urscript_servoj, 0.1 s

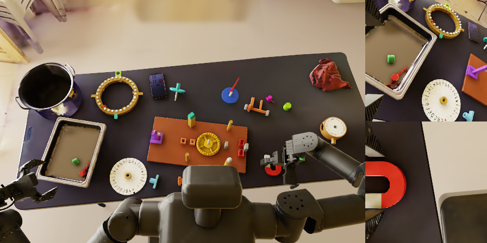R joints -60 -82 92 -107 49 -44 48, 278 -368 7, 2 0 -100, 8 100 0, 89. L joints 60 41 79 -94 13 -22 -85, 187 608 242, 53 -27 -81, -82 -42 -40, 108. Camera -47 52 1351, 39 2 -92, 1 -100 -2
servoj([-1.0500, -1.4296, 1.6054, -1.8712, 0.8608, -0.7656, 0.8429]) # right
rq_move(44) # right
servoj([1.0440, 0.7200, 1.3739, -1.6437, 0.2283, -0.3823, -1.4800]) # left
rq_move(0) # left

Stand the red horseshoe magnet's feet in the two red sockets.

servoj([-1.0514, -1.4236, 1.6044, -1.8701, 0.8632, -0.7704, 0.8441]) # right
rq_move(47) # right
